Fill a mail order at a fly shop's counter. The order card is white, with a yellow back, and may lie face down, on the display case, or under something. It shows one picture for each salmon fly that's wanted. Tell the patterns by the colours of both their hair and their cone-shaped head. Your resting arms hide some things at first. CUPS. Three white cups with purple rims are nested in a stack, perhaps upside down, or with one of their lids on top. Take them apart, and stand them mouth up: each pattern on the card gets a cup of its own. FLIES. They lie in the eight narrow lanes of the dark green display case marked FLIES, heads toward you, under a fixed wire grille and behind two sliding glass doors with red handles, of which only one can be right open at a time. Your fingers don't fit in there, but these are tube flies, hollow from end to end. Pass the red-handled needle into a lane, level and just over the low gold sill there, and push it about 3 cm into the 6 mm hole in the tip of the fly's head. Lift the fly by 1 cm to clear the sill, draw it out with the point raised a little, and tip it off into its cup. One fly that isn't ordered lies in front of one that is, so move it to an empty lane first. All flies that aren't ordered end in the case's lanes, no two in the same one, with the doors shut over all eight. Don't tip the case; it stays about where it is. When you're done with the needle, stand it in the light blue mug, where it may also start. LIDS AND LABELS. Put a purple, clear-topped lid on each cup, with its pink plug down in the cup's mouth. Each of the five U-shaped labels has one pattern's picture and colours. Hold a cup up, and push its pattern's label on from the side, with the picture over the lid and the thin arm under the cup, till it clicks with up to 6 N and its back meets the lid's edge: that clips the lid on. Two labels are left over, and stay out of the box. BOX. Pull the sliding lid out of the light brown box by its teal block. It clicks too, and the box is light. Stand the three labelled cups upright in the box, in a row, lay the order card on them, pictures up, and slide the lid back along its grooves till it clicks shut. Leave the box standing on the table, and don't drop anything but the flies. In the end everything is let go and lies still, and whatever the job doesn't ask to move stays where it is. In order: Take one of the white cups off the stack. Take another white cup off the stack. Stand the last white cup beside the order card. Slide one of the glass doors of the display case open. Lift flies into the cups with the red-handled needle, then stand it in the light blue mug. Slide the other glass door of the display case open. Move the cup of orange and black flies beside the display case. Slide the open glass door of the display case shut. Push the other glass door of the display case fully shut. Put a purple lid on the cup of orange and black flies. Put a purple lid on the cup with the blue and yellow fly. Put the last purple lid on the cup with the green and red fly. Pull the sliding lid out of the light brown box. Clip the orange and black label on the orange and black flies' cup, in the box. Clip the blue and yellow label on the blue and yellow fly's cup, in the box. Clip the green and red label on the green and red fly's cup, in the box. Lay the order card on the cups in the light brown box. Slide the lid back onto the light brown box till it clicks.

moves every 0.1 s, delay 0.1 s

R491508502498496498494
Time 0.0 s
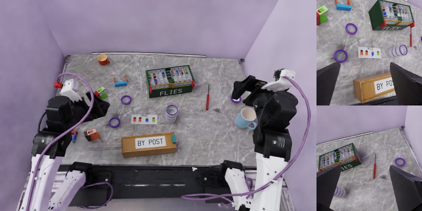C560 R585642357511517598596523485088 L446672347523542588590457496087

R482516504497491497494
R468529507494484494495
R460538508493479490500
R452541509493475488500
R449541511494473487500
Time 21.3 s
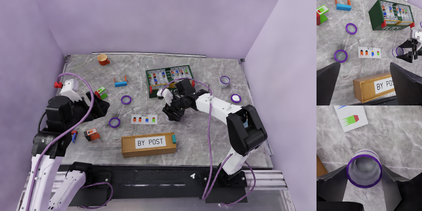C560 R519725368448582522535497594057 L446672347523542588590457496087

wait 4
R500491500
R500483500
R500475500
R500467500
R502456501
R505446499
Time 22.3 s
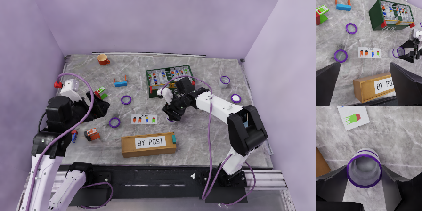C560 R520721367449584520535499594057 L446672347523542588590457496087

R517439492502502502490
R529437485502503502490
R542436481501505501490
R548436479500505501490
R544447492500505501490
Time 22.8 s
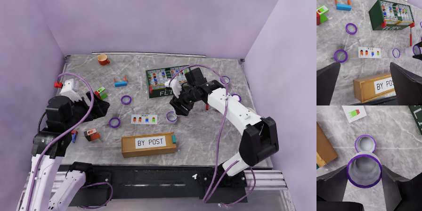C560 R529703365450583526542497591057 L446672347523542588590457496087

R539460503499504501490
R534472511498504501490
R521483508
R516490516498501501490
R514494523498501502490
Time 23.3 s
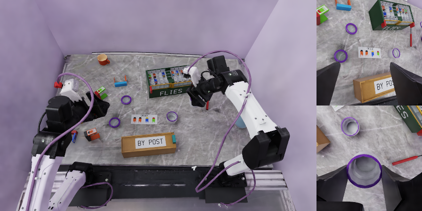C560 R545690370455583532553496585057 L446672347523542588590457496087

R517494534499503502490
R514493529501503503490
R513493529501503503490
R512492529502502503490
R515491539502504503490
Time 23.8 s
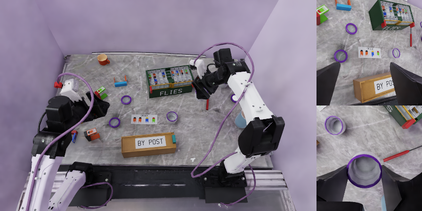C560 R551691380458584533559498581057 L446672347523542588590457496087

R514493532502503503490
R512498531501503502490
R511501531501502502490
R512502539502503502490
R511503532502503502490
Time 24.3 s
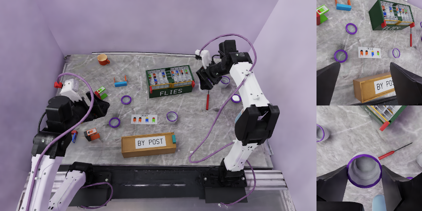C560 R559692396460584538566497575057 L446672347523542588590457496087

R509508531502502502490
R507511532503502502490
R507513541504502502490
R506510536504502502490
R505514535504502502490
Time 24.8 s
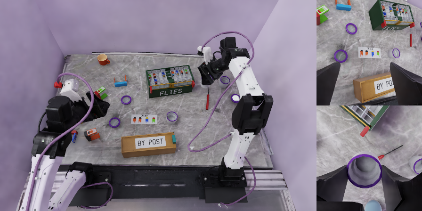C560 R562699405462585537569499573057 L446672347523542588590457496087

R503516534505502502490
R502519538505502502490
R502515534505501502490
R503517535505502501490
R504517535505502501490
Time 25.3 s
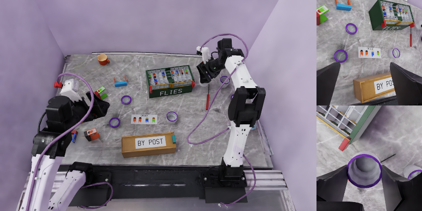C560 R564711416462585537570500571057 L446672347523542588590457496087

R504516537506502501490
R504520538505502501490
R505522536504502501490
R504512528504502501490
R504508525505502501490
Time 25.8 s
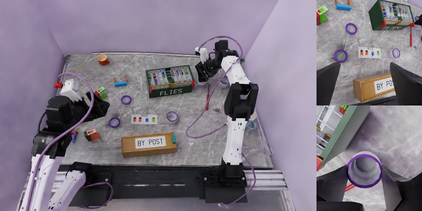C560 R565721427463584539572500570057 L446672347523542588590457496087

R504505522505501501490
R503507522505501500490
R503510520505501500490
R502513514503501500490
R502510511503501500490
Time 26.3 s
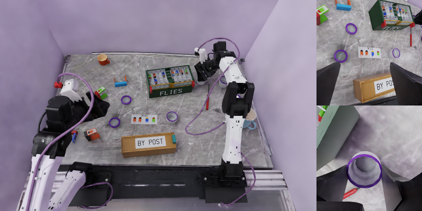C560 R565726431463584540572499569057 L446672347523542588590457496087

R502507509503501501490
R502508507
R502510505
R502513503
R502513503
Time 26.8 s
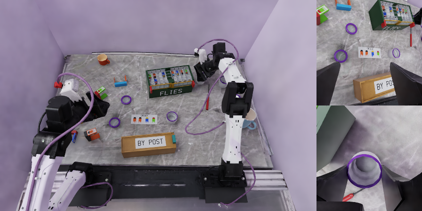C560 R565728433463583542573497569057 L446672347523542588590457496087

R502512503
R502509503
R502507503
R501505502
R501504502
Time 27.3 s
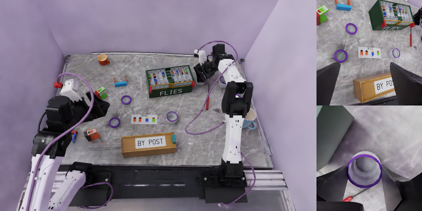C560 R566730433463583542573497569057 L446672347523542588590457496087

R501504501
R501504501
R501504500
R500502500
hold
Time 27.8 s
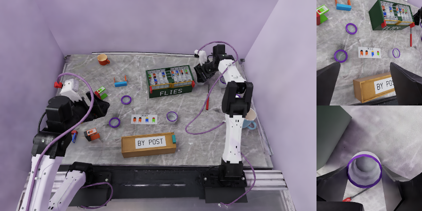C560 R566731433463583543573497568057 L446672347523542588590457496087

R498499500
R498499500
R498499500
R498499500
R498499500
R498499500
R498499500
R498499500
hold
R499499500500499500526
R499499500500499500526
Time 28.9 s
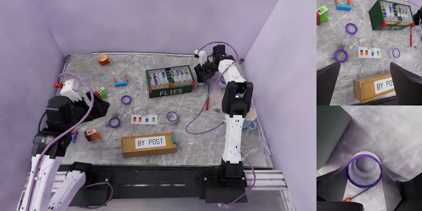C560 R566732433463582543573498568057 L446672347523542588590457496087

R499499500500499499525
hold
hold
hold
hold
R502498500
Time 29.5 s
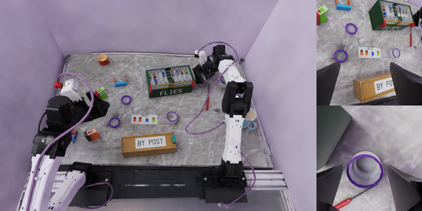C560 R566732433463582542573498568081 L446672347523542588590457496087

R501498501
R501498501
hold
hold
hold
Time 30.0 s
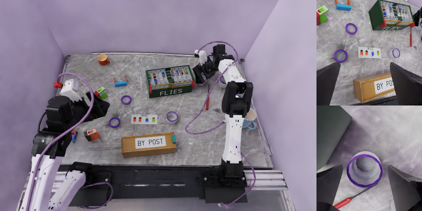C560 R566731433463583542573498569081 L446672347523542588590457496087

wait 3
R501488500 L508504502500504501495
R501475500 L516509503501507503495
R501463500 L530516506502513505495
R501459498 L538524510503517508500
R500474494 L547530515504521511500
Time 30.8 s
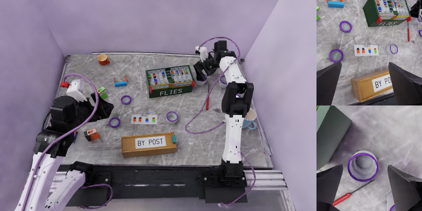C560 R566723435463582544573496568081 L452674347531543585590459488083

R500491491496501500500 L553532519506524513500
R500503490495501501500 L559533521508527513500
R500504493496501501500 L562532521510528513500
R500503496 L563530521512529512500
R499503497 L566529520512531512500
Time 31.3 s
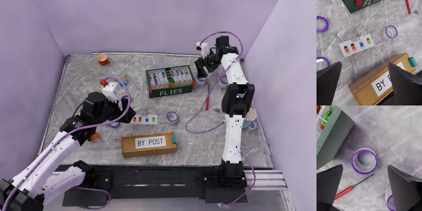C560 R566718434463582543573496569081 L475693353551552568586474455082

R499503498 L567526519513532510500
R499502499 L569525518512534510500
R499502499 L570518519512534508500
R499502499 L571510520513534506500
R499502499 L566508518513532505500
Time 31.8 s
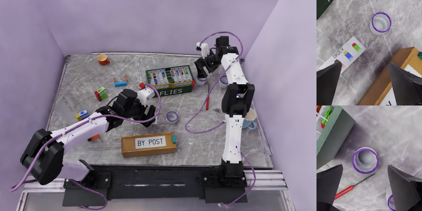C560 R566718433463582543573497569081 L496709358563560549568488427082

R499502499 L560510514511530505500
R499502499 L551509510509527504500
R499502499 L545508508507525504500
L537507504506521503500
L531508501504519504500
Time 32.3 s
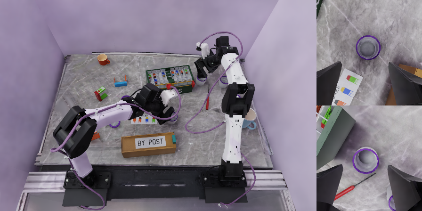C560 R566719433463583542573498568081 L517716366572561532540500409082

L523508497502515504500
L519507496501513504500
R500498501 L512503495500510502500
R500498501 L507500494500507501500
R499498501 L503499494499505500500
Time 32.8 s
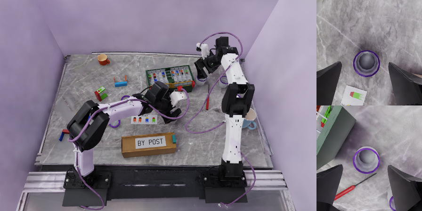C560 R566719433463583542573498568081 L523719367573563526530504405082

R499498501 L503498494499504500500
R499498501 L503498494499504500500
R500498501 L503498495499504500500
R500498501 L503497495499503500500
L503497497
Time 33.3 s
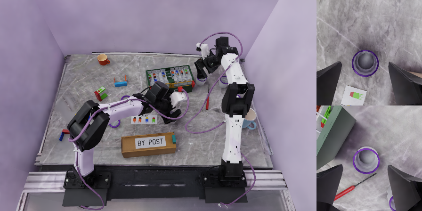C560 R566719433463583542573498568081 L524719367573564524527504404082

L501499498
hold
hold
hold
hold
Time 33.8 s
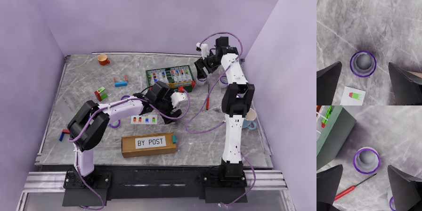C560 R566719433463583542573498568081 L524719366574564522526503403082

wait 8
L498511503
L497519505500498500500
L497521505
L497524502
L496522502
L496520503
L496518503
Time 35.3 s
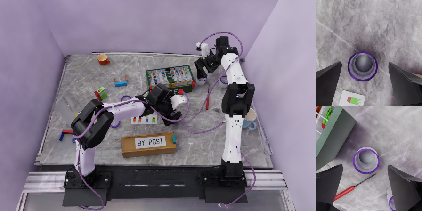C560 R566719433463582543573498568081 L525725366574564522526503403082

L496516503
L496514502
L496514502
L495515501
L495515501
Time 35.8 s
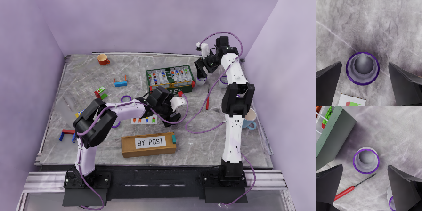C560 R566719433463582543573498568081 L525729366574564522526503403082

L495512501
L495509502
L495506502
L495506501
L495506501
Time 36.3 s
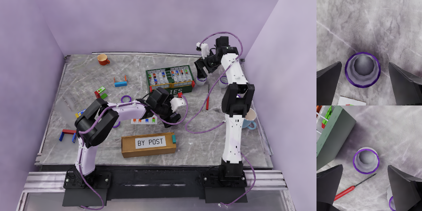C560 R566719433463582543573498568081 L525731367574563522526504403082

L495506500
L495506500
L497504500
hold
hold
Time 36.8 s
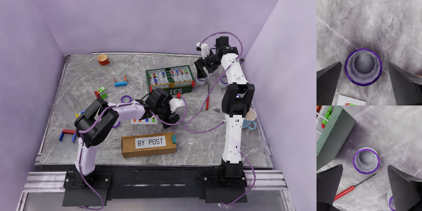C560 R566719433463582543573498568081 L523732366574564523527503404082

hold
L500500500500499500460
L500501500500499500460
L500501500500500500460
L500500500500500500460
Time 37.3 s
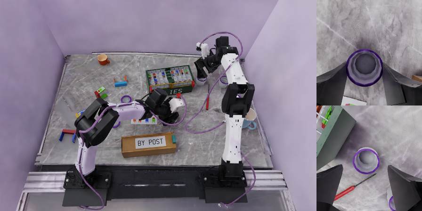C560 R566719433463582543573498568081 L524732367574563523527504404057

L499500500500500500460
L500501500500500500460
L500501500
L500500500
L499500500
L500501499
L499491499
L499481499
L495466501500499500490
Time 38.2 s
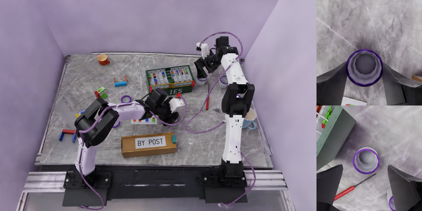C560 R566719433463582543573498568081 L524732367574563523527504404057

L492452503
L480453511501496500490
L471456520503494498490
L467466522503493497490
L463479521502494498490
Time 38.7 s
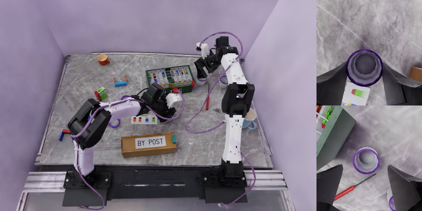C560 R566719433463582543573498568081 L517725370572565526532503405057

L461490516501495499490
L460493514500496499490
L472489509
L474485511502498497490
L474484511503499497490
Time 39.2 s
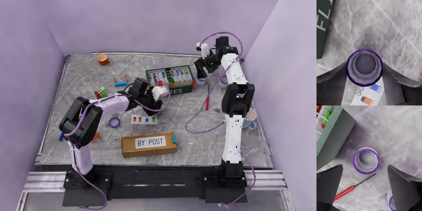C560 R566719433463582543573498568081 L501726378567566534543503410057

L467486514503498497490
L473485513503498497490
L472486514503498497490
L476485512503499497490
L475486512503499497490
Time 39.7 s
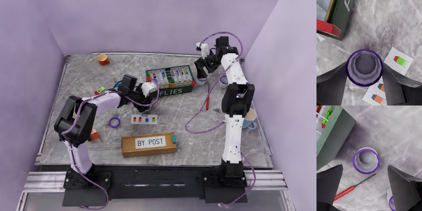C560 R566719433463582543573498568081 L488728385564566538549502413057

L481485509503499497490
L488492505503501497490
L496496501503502497490
L498498501503503497490
L499498503503502497490
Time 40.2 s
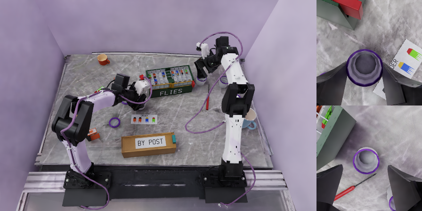C560 R566719433463582543573498568081 L481729387563566541553503415057

L499498504503502497490
L501498503503502497490
L503501501502503497490
L504503501501503498490
L504504501501503498490
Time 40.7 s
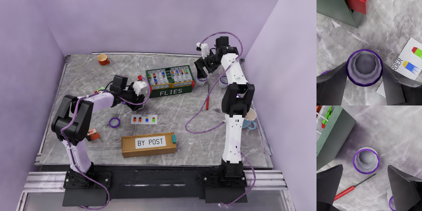C560 R566719433463582543573498568081 L480731388563565543553504416057

L504504500501503498490
L504501500501503498490
L503500499501502498490
L502500498
L502500498
